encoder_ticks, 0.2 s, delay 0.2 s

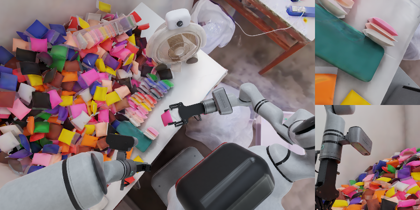R joints -5 107 -101 -58 -52 -80 52, 265 -85 127, 38 92 -3, 92 -38 0, 49. L joints -121 -84 55 -113 108 31 -76, 179 104 89, -18 -28 -94, -69 -65 32, 0. Camera 180 42 849, 21 -16 -97, -61 -79 0
1992,3270,901,1389,1462,1137,2642,49,673,1090,2672,762,3274,2399,1181,0

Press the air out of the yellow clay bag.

1992,3270,901,1389,1462,1137,2642,28,619,1040,2682,720,3182,2367,1027,0
